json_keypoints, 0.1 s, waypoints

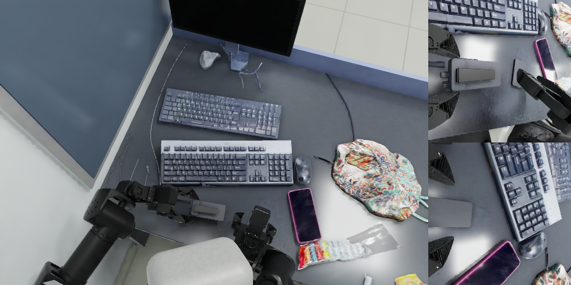R 325 -162 43, 58 -24 -78, -41 -91 -2, 80. L 363 36 54, -4 -71 -71, -97 19 -13, 51. Camera 69 -38 1243, 41 1 -91, -2 -100 -1
{"right": {"points": [254.9, -133.5, 136.1, 345.0, -116.8, 44.0, 304.5, -207.7, 41.7]}, "left": {"points": [368.1, 120.4, 139.2, 328.2, 42.6, 49.6, 397.7, 28.9, 59.1]}}

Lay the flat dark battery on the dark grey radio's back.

{"right": {"points": [258.3, -132.3, 134.1, 347.3, -119.1, 40.3, 303.3, -208.9, 39.1]}, "left": {"points": [368.5, 120.4, 139.5, 348.4, 38.6, 52.6, 378.4, 32.7, 56.7]}}
